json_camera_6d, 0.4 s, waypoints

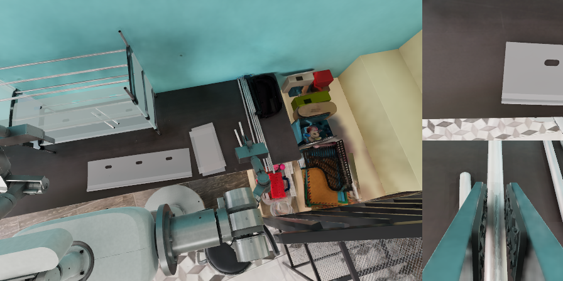R 199 -17 1256, -18 -65 73, 98 -20 6, 10. L -801 11 987, 3 24 97, 98 -20 2, 94. Camera 1260, 0 -27 -96
{"right": {"position": [0.199, -0.017, 1.256], "rotation": [-0.104, -0.729, -0.676, 0.978, -0.200, 0.065], "gripper": 0.010}, "left": {"position": [-0.801, 0.011, 0.987], "rotation": [-0.197, -0.951, 0.239, 0.980, -0.197, 0.022], "gripper": 0.094}}

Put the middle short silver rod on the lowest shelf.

{"right": {"position": [-0.020, -0.017, 1.220], "rotation": [-0.039, -0.755, -0.655, 0.858, -0.361, 0.365], "gripper": 0.000}, "left": {"position": [-0.801, 0.011, 0.987], "rotation": [-0.196, -0.951, 0.241, 0.980, -0.196, 0.022], "gripper": 0.094}}
